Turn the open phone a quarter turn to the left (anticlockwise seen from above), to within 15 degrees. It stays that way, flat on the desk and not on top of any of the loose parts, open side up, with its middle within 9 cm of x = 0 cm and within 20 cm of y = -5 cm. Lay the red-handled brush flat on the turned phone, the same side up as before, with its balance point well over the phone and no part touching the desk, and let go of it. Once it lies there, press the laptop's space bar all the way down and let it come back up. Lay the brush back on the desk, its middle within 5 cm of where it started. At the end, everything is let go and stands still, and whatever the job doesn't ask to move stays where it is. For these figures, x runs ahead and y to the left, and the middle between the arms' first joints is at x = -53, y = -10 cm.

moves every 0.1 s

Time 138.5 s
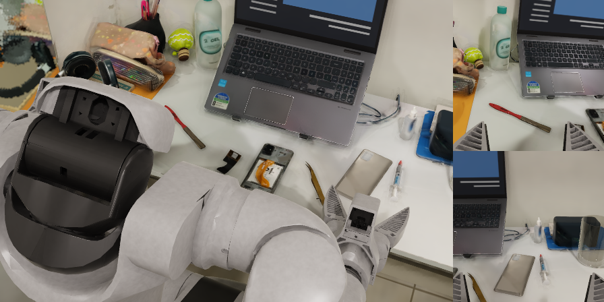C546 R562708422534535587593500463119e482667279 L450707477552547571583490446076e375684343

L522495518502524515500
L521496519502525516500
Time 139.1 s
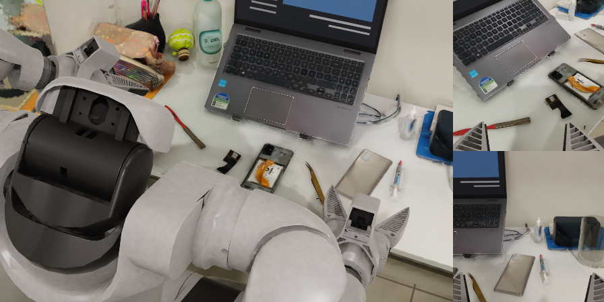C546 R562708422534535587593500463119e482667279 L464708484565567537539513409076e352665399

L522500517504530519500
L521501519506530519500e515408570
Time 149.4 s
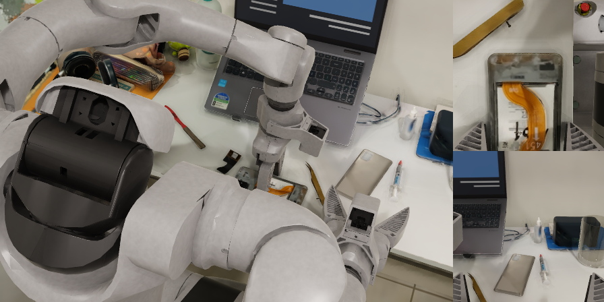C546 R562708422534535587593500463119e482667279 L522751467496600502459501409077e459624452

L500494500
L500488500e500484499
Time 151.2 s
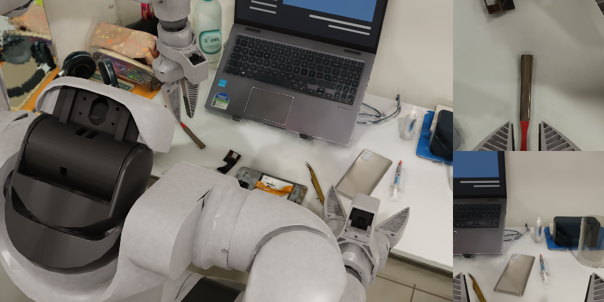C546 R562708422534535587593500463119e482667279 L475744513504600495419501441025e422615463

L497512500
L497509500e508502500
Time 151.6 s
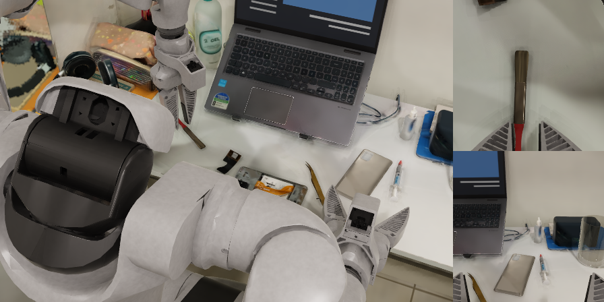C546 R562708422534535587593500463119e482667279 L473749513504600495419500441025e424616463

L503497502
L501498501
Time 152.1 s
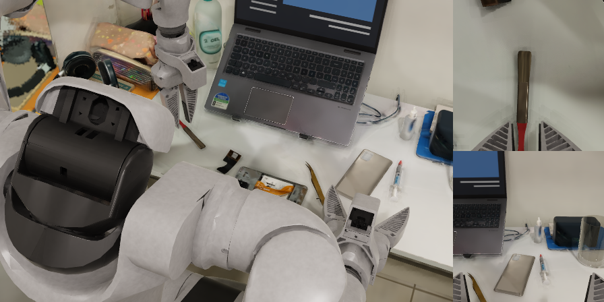C546 R562708422534535587593500463119e482667279 L474748514504600495419501441025e424616463

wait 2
L502501499500501500500
L503502498500502500500
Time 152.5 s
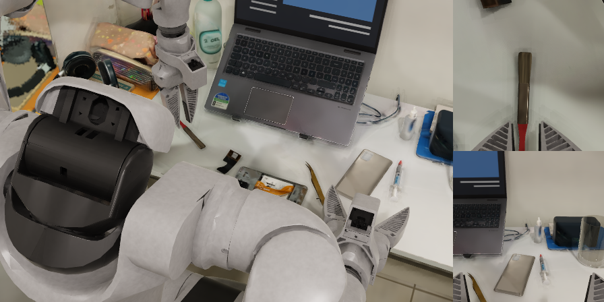C546 R562708422534535587593500463119e482667279 L474748513505600495419501442025e424615463

L503503498
L502504498
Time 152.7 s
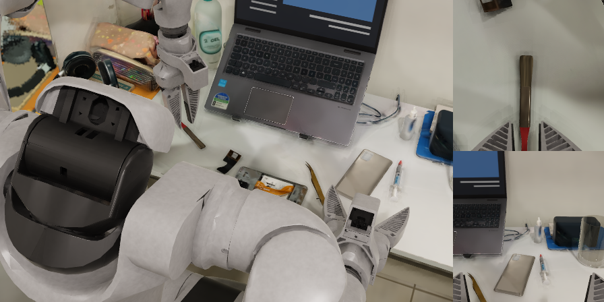C546 R562708422534535587593500463119e482667279 L475748513505600495418501442025e424615463

L502505498500502501500
L501505498
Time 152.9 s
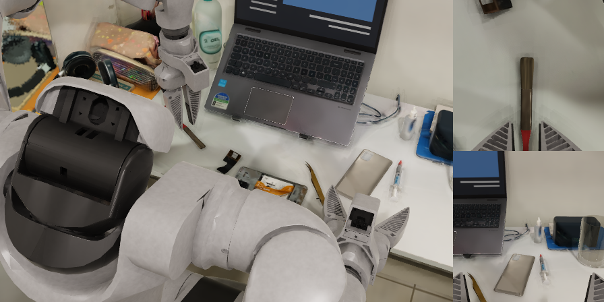C546 R562708422534535587593500463119e482667279 L476749513505600495418501443025e425616463

L500506499
L500507499e507500499
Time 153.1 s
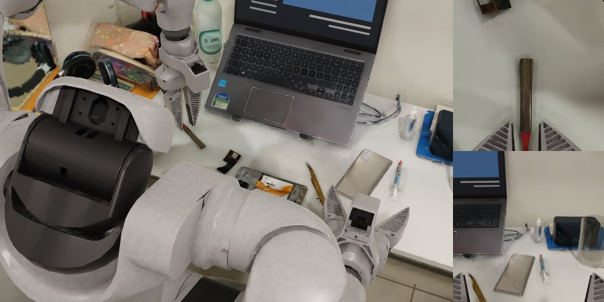C546 R562708422534535587593500463119e482667279 L476749512504600495418501443025e426616463

L500505499e507499499
L502501501
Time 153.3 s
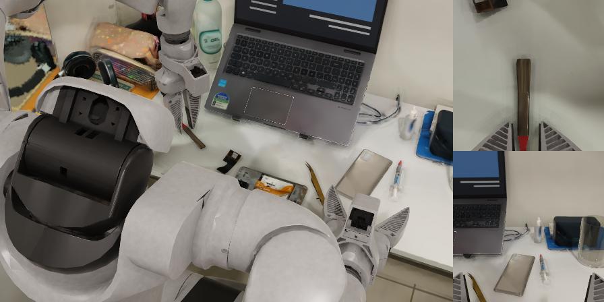C546 R562708422534535587593500463119e482667279 L476751512504600495417500444025e427616463

L502502501
L500503500
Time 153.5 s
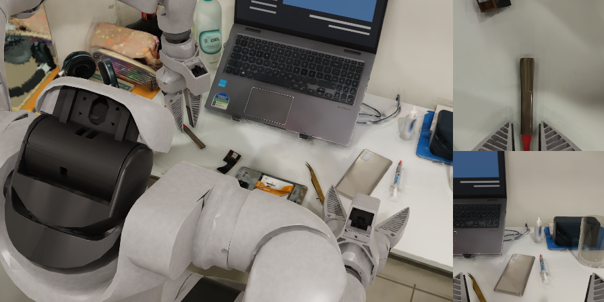C546 R562708422534535587593500463119e482667279 L476751513504600495417501444025e428616463

L499504499
L499504499
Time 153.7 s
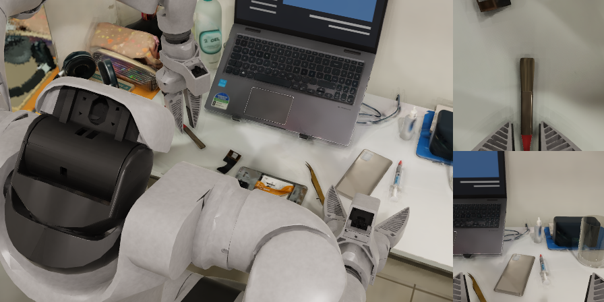C546 R562708422534535587593500463119e482667279 L476751513504600495417501444025e428617463

L499504499
L499504499
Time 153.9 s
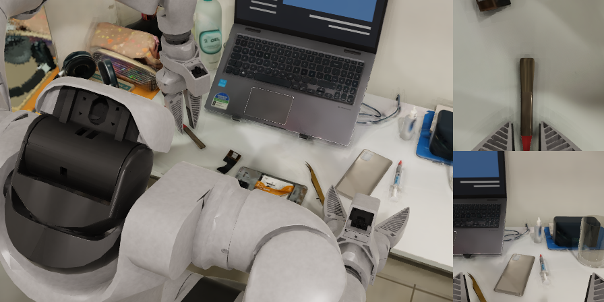C546 R562708422534535587593500463119e482667279 L476752512504600495417501444025e428617463

L499504499
L499503499
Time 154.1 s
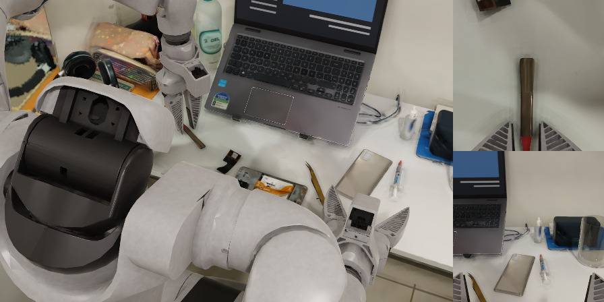C546 R562708422534535587593500463119e482667279 L476752512504600495417501444025e428617463

L499503499
L499504499
L499504499e506500499
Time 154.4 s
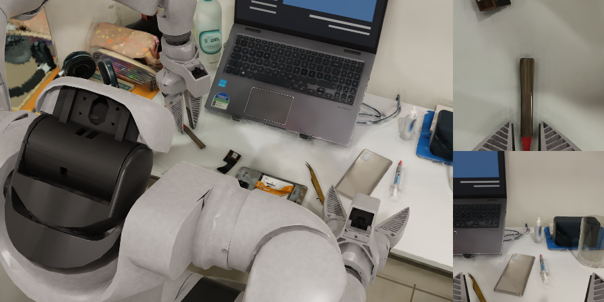C546 R562708422534535587593500463119e482667279 L476752512504600495417501444024e428617463

L500500500
hold
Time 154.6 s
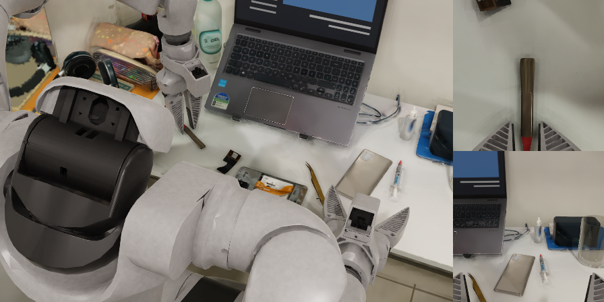C546 R562708422534535587593500463119e482667279 L476752512504600495417501444024e429617463

L500500499
L499499499
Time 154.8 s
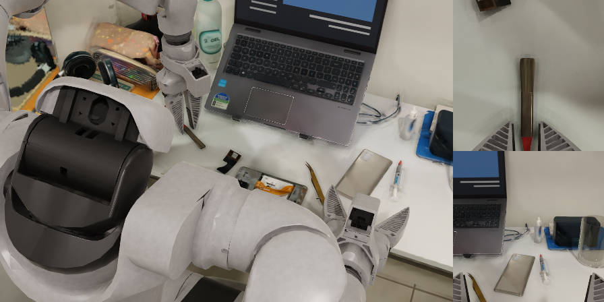C546 R562708422534535587593500463119e482667279 L476752512504600495417501444024e429617463

hold
hold
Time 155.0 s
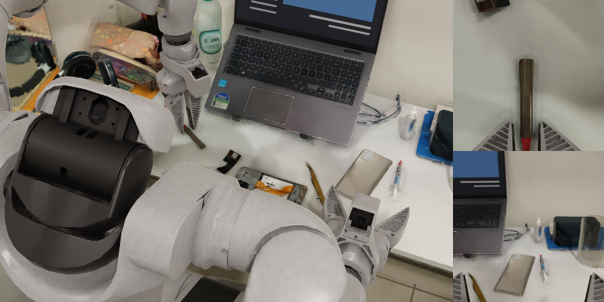C546 R562708422534535587593500463119e482667279 L476752512504600495417500444024e429616463

hold
L499500500500499500476
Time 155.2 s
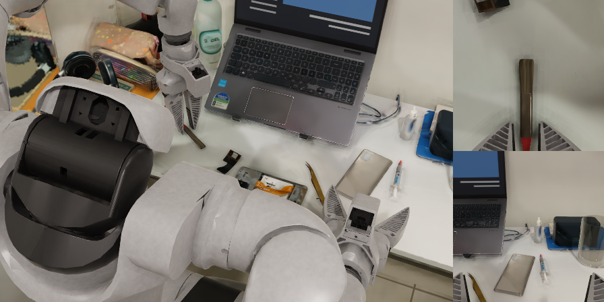C546 R562708422534535587593500463119e482667279 L476752512504600495417500444017e429616463

L500500500500499500476
L500500501500500500491
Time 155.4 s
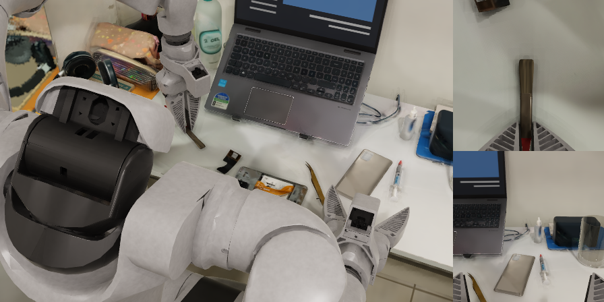C546 R562708422534535587593500463119e482667279 L476752512504600495417500444010e429616463

L500499501500500500491
L500500500500500500491
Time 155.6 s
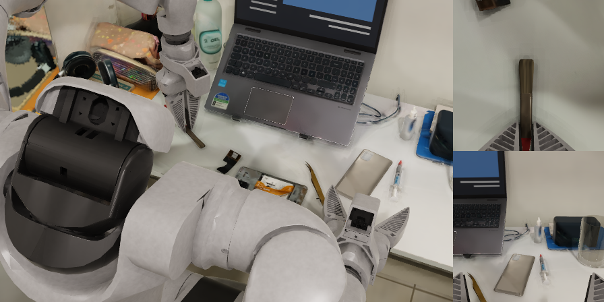C546 R562708422534535587593500463119e482667279 L476752512504600495418500443010e429616463

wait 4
L500495500
L500490500
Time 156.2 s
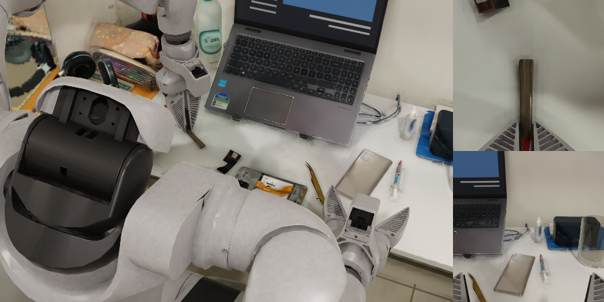C546 R562708422534535587593500463119e482667279 L476751512504600495417500444010e429616463

L504484497500499500491
L508482493500498499491
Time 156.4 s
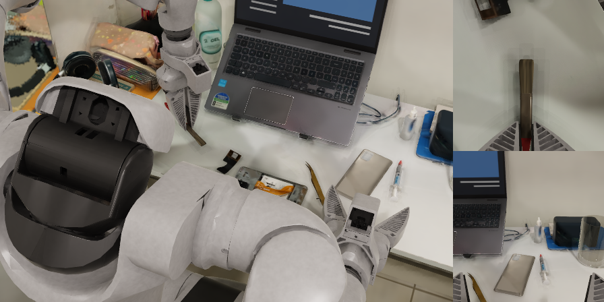C546 R562708422534535587593500463119e482667279 L476749511504600495418500443010e428614463

L520486483500495499491
L530491474500493500491
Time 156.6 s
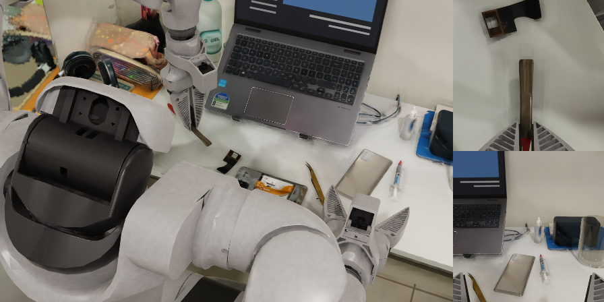C546 R562708422534535587593500463119e482667279 L481746506504600494420500439010e428610462

L542495463501491500491
L548498456501490500491
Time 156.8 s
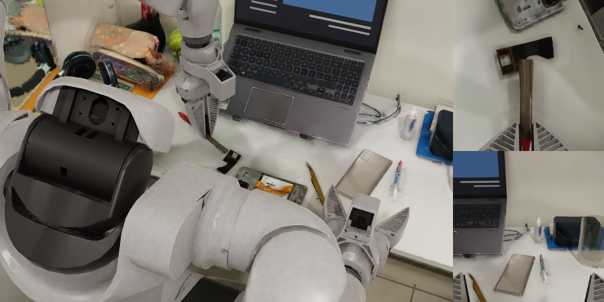C546 R562708422534535587593500463119e482667279 L488745501505600495424501435010e430608461

L551499451500490500491
L553500450500489501491
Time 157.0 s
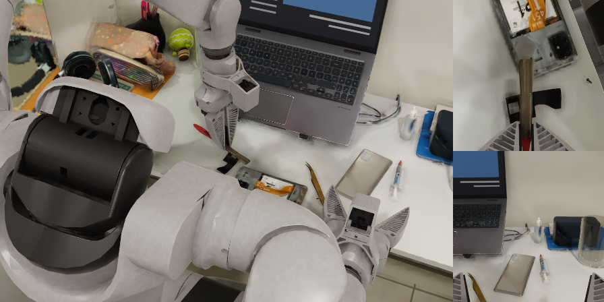C546 R562708422534535587593500463119e482667279 L501744489506600496431501428010e437607460

L551502449500489501491e530510494
L548503450501490501491e529515493
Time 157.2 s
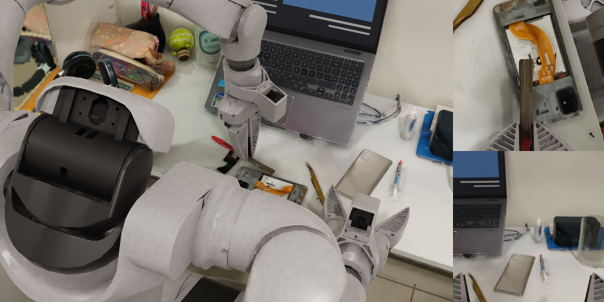C546 R562708422534535587593500463119e482667279 L513743480507600497437502422010e443609458

L537508455500491501491
L532509460499493501491
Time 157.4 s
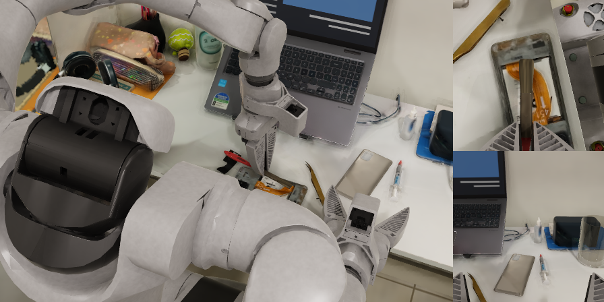C546 R562708422534535587593500463119e482667279 L520744471507600497442502419010e449611457

L522509475499495501491
L514510485
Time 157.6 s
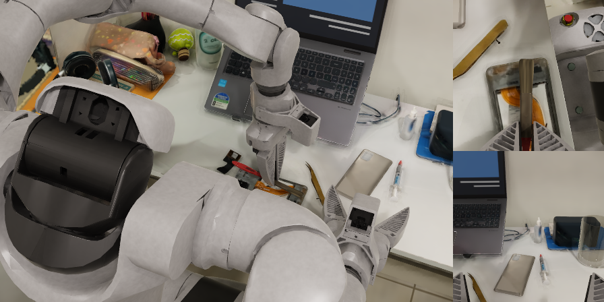C546 R562708422534535587593500463119e482667279 L524746467506600497444501417010e453613455

L506510493
L502510496
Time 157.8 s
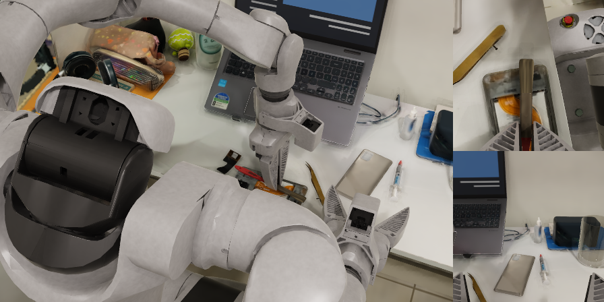C546 R562708422534535587593500463119e482667279 L525748465506600497444501417010e454615455

L501507499
L501506500
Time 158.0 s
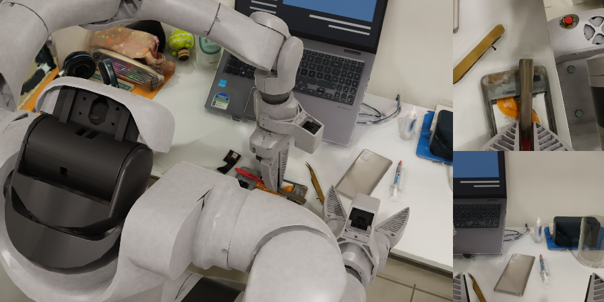C546 R562708422534535587593500463119e482667279 L525749465506600496445500417010e454616455

L500504501
L500502501
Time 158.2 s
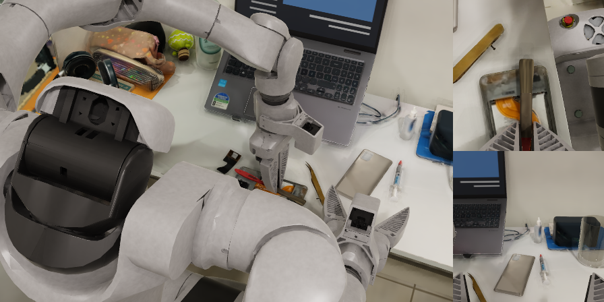C546 R562708422534535587593500463119e482667279 L525750465506600496445500417010e454616455

hold
hold
L500501501501499500516
